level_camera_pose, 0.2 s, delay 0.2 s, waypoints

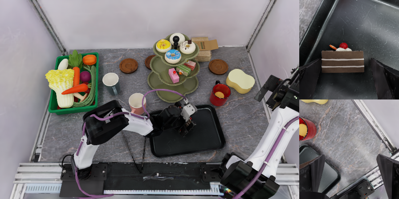R 435 686 366, 39 75 53, 80 1 -60, 92. L 136 917 406, 75 51 42, 49 -1 -87, 84. Camera 940, -4 86 50, 100 5 0
R609672342539575553580501440092 L534729351575551542549499413084

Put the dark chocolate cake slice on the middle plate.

R609672342538575553581501441092 L535729353576549542549499413084
